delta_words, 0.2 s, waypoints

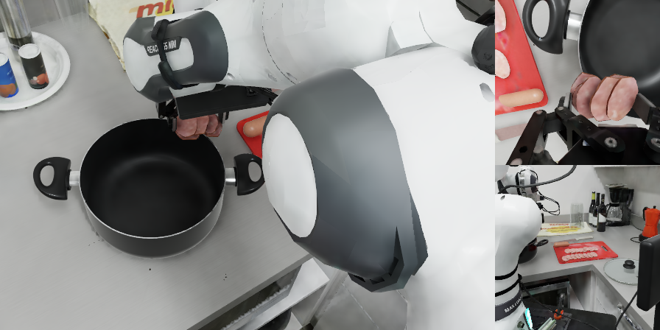R -12 715 588, -2 100 3, -96 -1 -29, 80. Camera 857, 9 81 57, 99 -10 0

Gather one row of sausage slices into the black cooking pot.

R left 66 down 2 near 31 tipaway 2 ccw 1 close 36
